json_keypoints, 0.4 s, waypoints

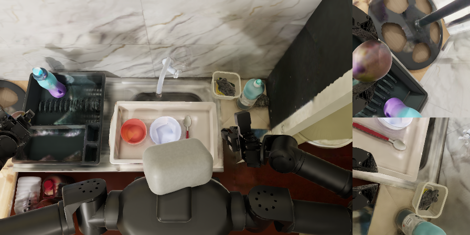R 313 -217 189, 55 15 -82, 25 -97 0, 21. L 350 672 203, 46 48 -75, 69 -72 -4, 72. Camera 28 -10 1215, 31 1 -95, 1 -100 -1
{"right": {"points": [247.2, -234.3, 287.9, 308.0, -196.9, 189.2, 318.3, -236.9, 189.1]}, "left": {"points": [295.2, 614.3, 292.8, 381.6, 638.8, 200.9, 318.4, 705.3, 205.1]}}

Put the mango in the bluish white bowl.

{"right": {"points": [247.2, -234.4, 287.8, 307.8, -196.2, 189.2, 318.5, -237.7, 189.0]}, "left": {"points": [285.3, 472.4, 316.0, 369.0, 475.7, 220.1, 328.7, 550.1, 225.0]}}
